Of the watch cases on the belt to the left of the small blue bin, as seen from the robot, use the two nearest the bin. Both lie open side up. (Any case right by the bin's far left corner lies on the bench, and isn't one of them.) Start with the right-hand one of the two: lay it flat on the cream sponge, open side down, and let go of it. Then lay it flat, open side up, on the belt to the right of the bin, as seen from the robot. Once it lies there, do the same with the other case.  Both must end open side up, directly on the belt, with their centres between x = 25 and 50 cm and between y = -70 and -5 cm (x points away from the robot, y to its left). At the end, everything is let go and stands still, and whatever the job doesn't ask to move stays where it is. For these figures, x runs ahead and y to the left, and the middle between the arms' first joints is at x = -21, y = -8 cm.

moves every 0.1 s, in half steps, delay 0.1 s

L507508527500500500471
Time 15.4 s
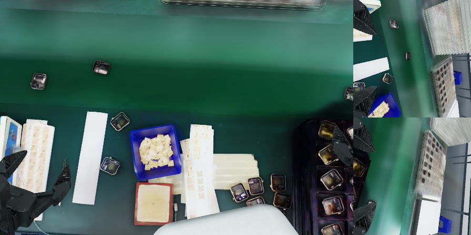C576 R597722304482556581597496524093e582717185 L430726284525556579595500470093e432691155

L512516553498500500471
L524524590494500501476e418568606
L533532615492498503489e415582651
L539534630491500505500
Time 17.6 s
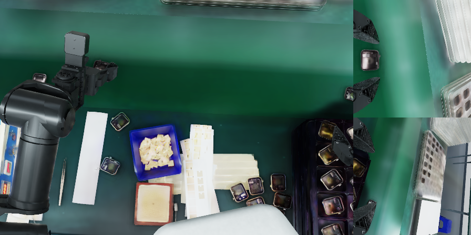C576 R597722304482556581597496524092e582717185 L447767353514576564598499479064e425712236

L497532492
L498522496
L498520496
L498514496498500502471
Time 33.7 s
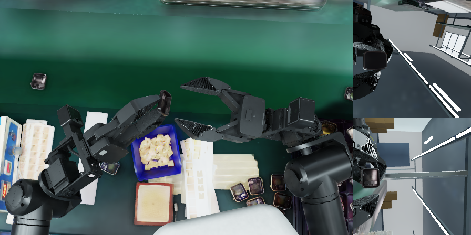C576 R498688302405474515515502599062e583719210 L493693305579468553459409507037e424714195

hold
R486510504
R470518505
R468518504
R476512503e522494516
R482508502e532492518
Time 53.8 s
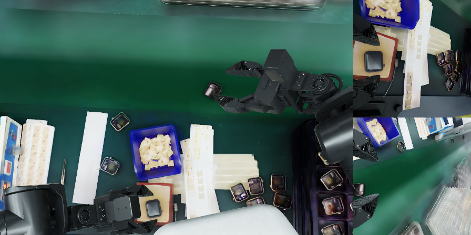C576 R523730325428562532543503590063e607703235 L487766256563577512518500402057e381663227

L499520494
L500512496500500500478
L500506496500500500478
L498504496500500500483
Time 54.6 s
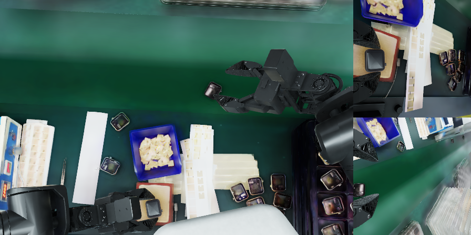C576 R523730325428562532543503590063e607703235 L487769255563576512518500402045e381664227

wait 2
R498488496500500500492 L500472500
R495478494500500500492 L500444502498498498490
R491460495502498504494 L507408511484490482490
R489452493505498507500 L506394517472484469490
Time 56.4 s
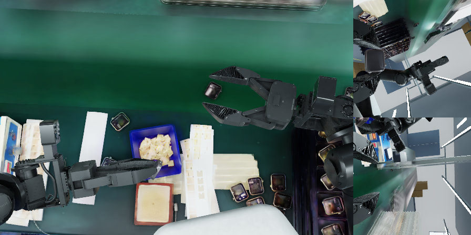C576 R511694309403499523523504597056e596715215 L490709278597494522501405469045e379654222

R468468467508492531500 L513450563457478455490
R464476470507492529500 L514452565457478455490
R459486477505494524500 L514456569459480456490
R458494483502496518500e487504495 L514456573461480458490
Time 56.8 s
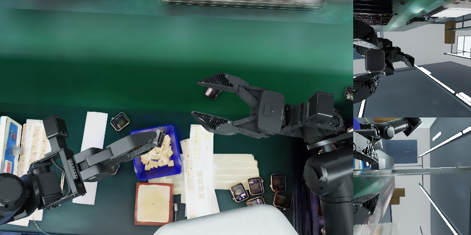C576 R505688304404478517517502598056e588718211 L491699293586474544472404499045e381660227

R462502488501496510500e506498503 L514462569475488473490e512536517
R469512495 L515464559488494485490e510530513
R484504500 L505476540497496492490
R494500501 L505490511
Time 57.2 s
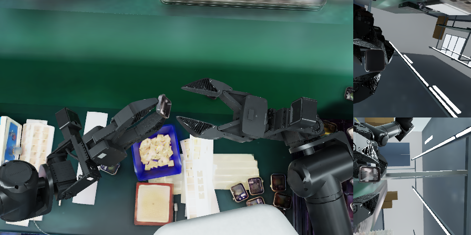C576 R499689302405474515515502599056e587718211 L493693304579469553459409508045e382665230

hold
L502496500
L502496500
L502496502
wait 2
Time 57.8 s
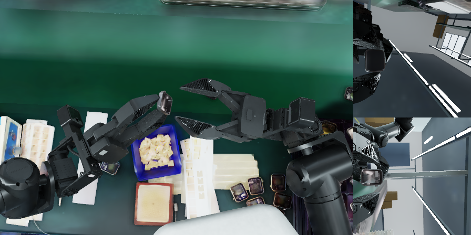C576 R499689302405474515515502599056e586719211 L494692305579469553459409508045e383665230

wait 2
R486508502
R472516501
R472514499
R480510500e516496512
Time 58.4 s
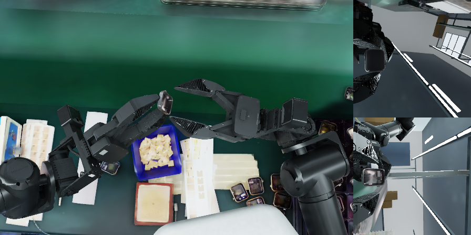C576 R495691302405474515516502599056e585719212 L494692305579469553459409508045e383666230

R484506502e524492515
R486510500
R492504499500500500470
R498502500500500500470
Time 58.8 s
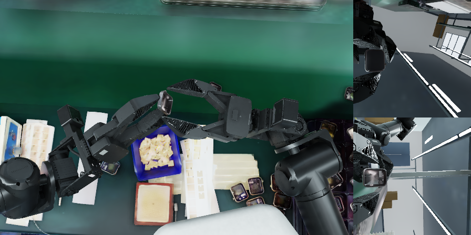C576 R492692303405474516516502599050e587718213 L494692305579469553459409508045e383666230

R500502500500500500477e517494506
R500502500500500500490e517494506
R500502498500500500490 L500500498500500500514
R500502498500500500490 L500500498500500500514
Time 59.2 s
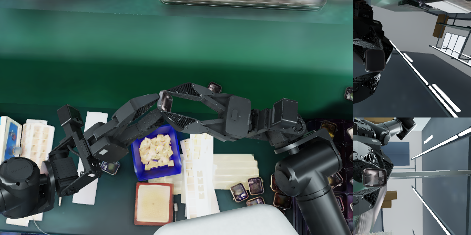C576 R492692303405473516516501599037e589718214 L494692305579469553459409508046e382665230

R517504504 L484492498500500500511
R533502510e527490509 L468486500500500502505
R551526538497502492490e537486522 L437482497
R559548560496504484490 L416480490
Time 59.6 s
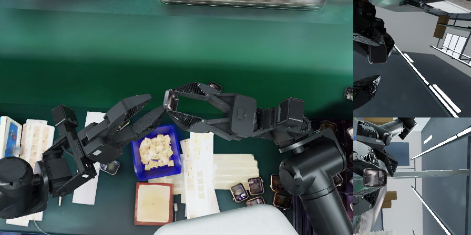C576 R497694306404475516516502599037e592716216 L488689303580469552459409509057e381661227

R561570579490510467490 L416494488
R558586588486514451490 L430500486
R557588590488514447490 L461506490
R550592589486514447490 L484508498
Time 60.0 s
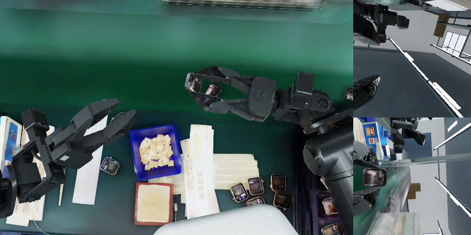C576 R509712322403507525525506597037e600711225 L475688301579469552459409508057e379653222

R544598586484514447490e512470565 L496504498
R540596584486514449490e496472571 L496504500
R533598579486514449490 L498504500
R531604575486514447490 L498504500
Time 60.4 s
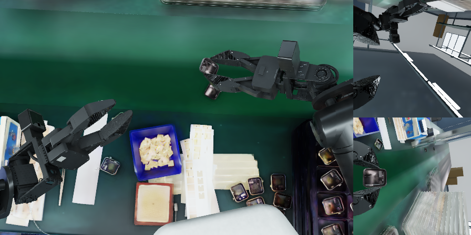C576 R519735339417546531538506592037e600705239 L475688300579469552459409508057e379653222

R524608568486512449490 L498504500
R521614562484512449490
R516608549490508463490
R510596537495504478490
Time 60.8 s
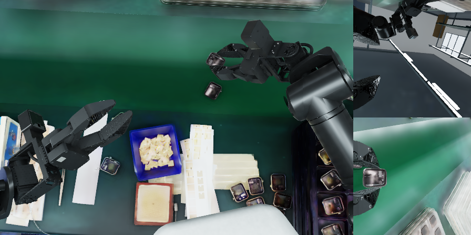C576 R523758352440573531547501588037e593700252 L475688300579469553459409508057e379653222

R514580518497502490490
R509556509
R507534507
R504524504
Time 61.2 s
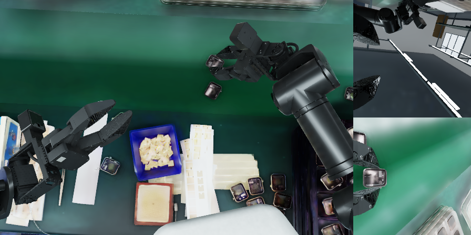C576 R524771354443576530548501588037e587699256 L475689300579469553459409508057e379653222

R502510504500500498514
R502504504500500498511
R500498504502500500509
hold
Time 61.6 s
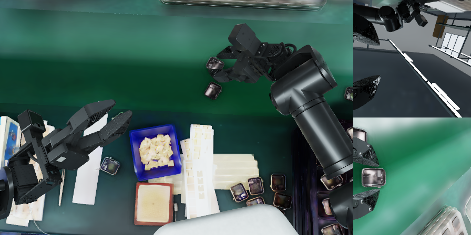C576 R524772354443577530548501588046e586699257 L475689300579469553459409508057e379653222

hold
R504500502
hold
hold
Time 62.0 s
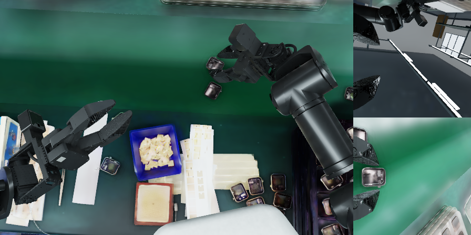C576 R525772354444577531548500588047e587699256 L475689300579469553459409508057e379653222

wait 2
R502472498
R504442496
R513406488
R522388479
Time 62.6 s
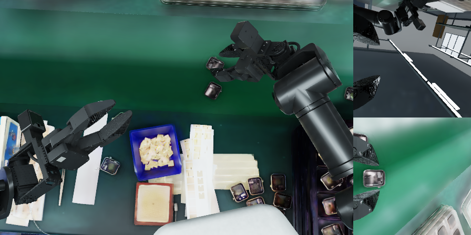C576 R526763352444577530548501588047e591698255 L475689300579469553459409508057e379653222

R526402477
R523424473
R514464482
R504486498
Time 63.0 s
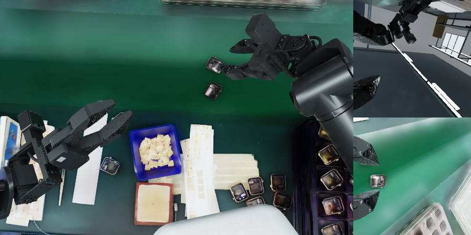C576 R531747348444577531548500588047e599696253 L475689300579469553459409508057e379653222

hold
hold
hold
hold
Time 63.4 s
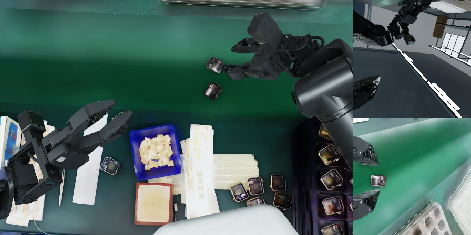C576 R531747348444577531548500588047e599696253 L475689300579469553459409508057e379653222

hold
hold
hold
hold
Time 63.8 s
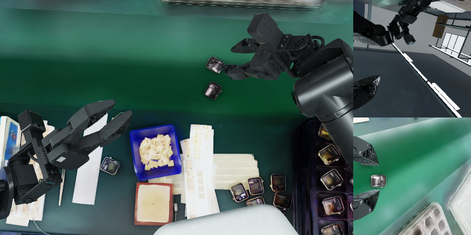C576 R531747348444577531548500588047e599696253 L475689300579469553459409508057e379653222

hold
hold
hold
hold
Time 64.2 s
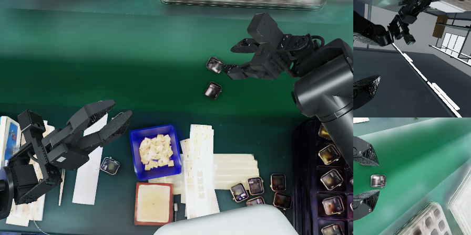C576 R531747348444577531548500588047e599696253 L475689300579469553459409508057e379653222

done
